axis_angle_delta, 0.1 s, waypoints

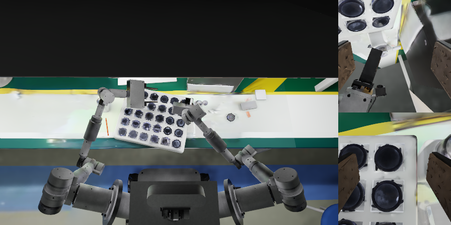R 484 -91 146, 57 -9 -82, -18 -98 -1, 58. L 518 90 195, 18 -82 -54, 95 1 31, 65. Camera 13 31 1369, 32 -2 -95, 0 -100 2

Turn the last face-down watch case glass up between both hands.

done
